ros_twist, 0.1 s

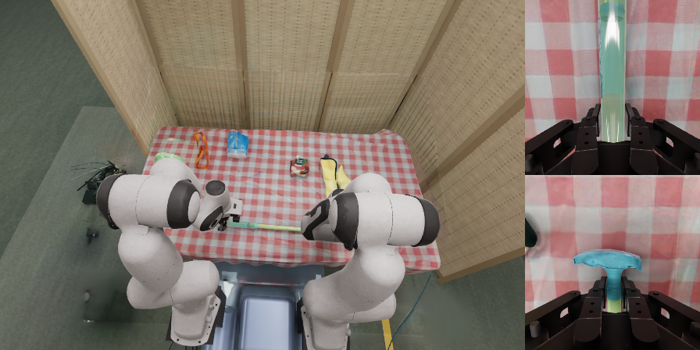R 324 -255 29, -1 0 -100, -100 0 1, 17. L 324 186 33, 1 1 -100, -100 0 -1, 26. Camera -136 -10 1214, 52 4 -85, 8 -100 1

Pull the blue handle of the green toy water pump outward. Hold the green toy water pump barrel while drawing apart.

right_twist: {linear: {x: 0.000, y: 0.000, z: 0.000}, angular: {x: 0.00, y: 0.00, z: 0.00}}
right_gripper: {position: 0.000}
left_twist: {linear: {x: -0.004, y: 0.003, z: -0.004}, angular: {x: 0.00, y: 0.00, z: 0.00}}
left_gripper: {position: 0.000}
